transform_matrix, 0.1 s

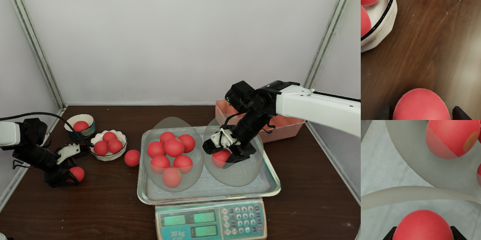R 287 -112 141, -6 47 -88, 88 44 17, 54. L 312 360 30, 18 -47 -86, -93 -38 2, 66. Camera -162 14 657, 77 -1 -64, -1 -100 0
right matrix: -0.467 0.882 -0.064 0.287 0.766 0.440 0.468 -0.112 0.441 0.170 -0.881 0.141; gripper: 0.054
left matrix: 0.336 -0.925 0.177 0.312 -0.796 -0.379 -0.471 0.360 0.503 0.018 -0.864 0.030; gripper: 0.066

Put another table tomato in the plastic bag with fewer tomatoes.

right matrix: -0.468 0.882 -0.052 0.288 0.772 0.436 0.463 -0.113 0.431 0.176 -0.885 0.143; gripper: 0.052
left matrix: 0.336 -0.925 0.177 0.313 -0.796 -0.380 -0.471 0.360 0.503 0.017 -0.864 0.029; gripper: 0.060
